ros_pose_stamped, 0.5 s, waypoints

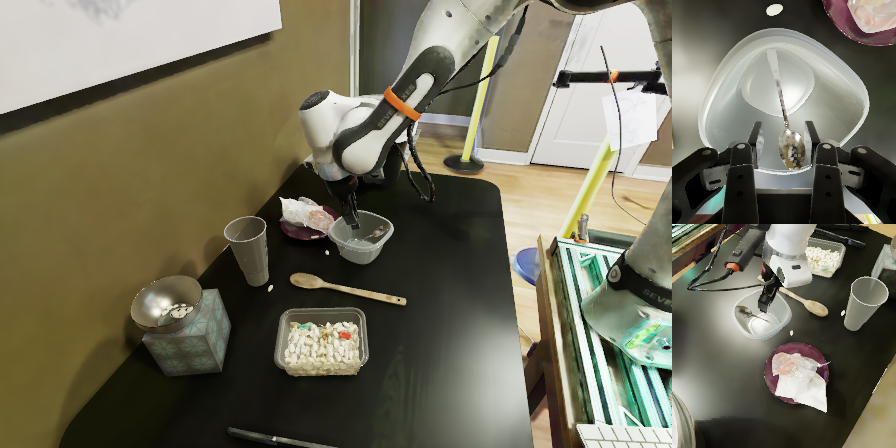R 585 -106 120, -18 -20 -96, 36 -92 13, 40. Camera 350 561 641, 32 -73 -60, -93 -38 -4
pose: {position: {x: 0.5852, y: -0.1061, z: 0.1201}, orientation: {x: 0.975, y: 0.176, z: -0.109, w: 0.085}}
gripper: {position: 0.0396}

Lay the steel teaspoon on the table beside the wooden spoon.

pose: {position: {x: 0.5686, y: -0.1239, z: 0.0668}, orientation: {x: 0.946, y: 0.281, z: -0.156, w: 0.044}}
